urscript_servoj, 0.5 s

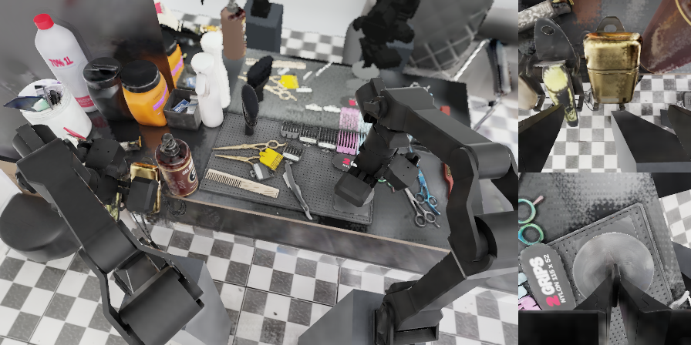R joints 17 96 68 -62 0 133, 278 -147 79, -1 0 -100, -90 45 0, 3. L joints 55 54 39 -61 22 54, 154 335 107, 44 -3 -90, -4 -100 1, 86. Camera -119 13 709, 52 8 -85, 18 -98 1
servoj([0.2946, 1.6692, 1.1803, -1.0892, 0.0038, 2.3234]) # right
rq_move(245) # right
servoj([0.9557, 0.9453, 0.6851, -1.0561, 0.3863, 0.9421]) # left
rq_move(0) # left

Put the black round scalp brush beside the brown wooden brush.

servoj([-0.1904, 1.5768, 1.1092, -1.1067, 0.0088, 1.8289]) # right
rq_move(254) # right
